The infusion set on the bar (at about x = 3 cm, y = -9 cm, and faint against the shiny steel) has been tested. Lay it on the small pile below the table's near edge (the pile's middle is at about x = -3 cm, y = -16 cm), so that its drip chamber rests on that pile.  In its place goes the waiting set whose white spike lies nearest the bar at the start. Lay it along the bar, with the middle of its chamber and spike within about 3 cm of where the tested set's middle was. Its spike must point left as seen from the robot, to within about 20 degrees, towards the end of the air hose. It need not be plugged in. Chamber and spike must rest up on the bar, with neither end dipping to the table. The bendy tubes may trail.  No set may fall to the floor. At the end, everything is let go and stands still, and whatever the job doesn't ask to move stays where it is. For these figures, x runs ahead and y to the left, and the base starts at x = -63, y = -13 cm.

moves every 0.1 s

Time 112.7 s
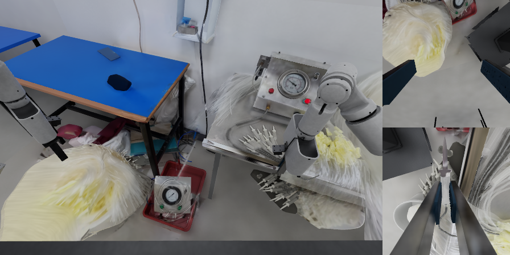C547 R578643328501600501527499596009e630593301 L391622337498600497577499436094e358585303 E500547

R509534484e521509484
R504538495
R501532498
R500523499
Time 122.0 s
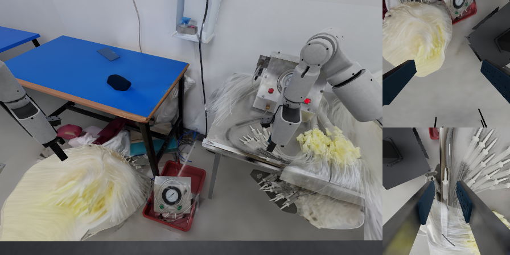C547 R568627345501600501536499593030e617576312 L391622337498600497577499436094e358585302 E500547

R500497500
hold
hold
hold
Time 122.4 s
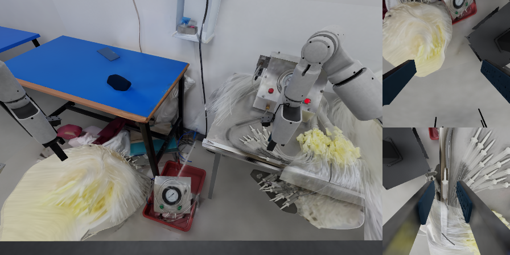C547 R568626345501600501536499593030e617576312 L391622337498600497577499436094e358585302 E500547

hold
hold
hold
hold
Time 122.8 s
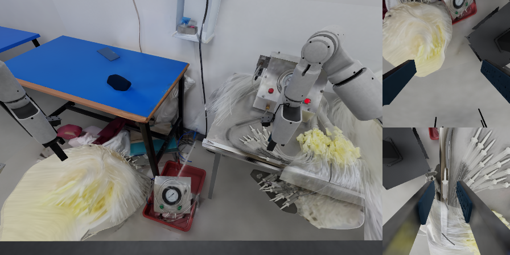C547 R568626345501600501536499593030e617576312 L391622337498600497577499436094e358585302 E500547

hold
hold
hold
hold
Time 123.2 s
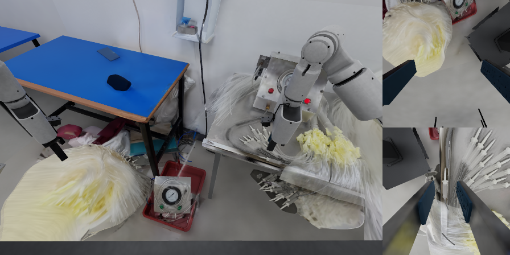C547 R568626345501600501536499593030e617576312 L391622337498600497577499436094e358585302 E500547

done
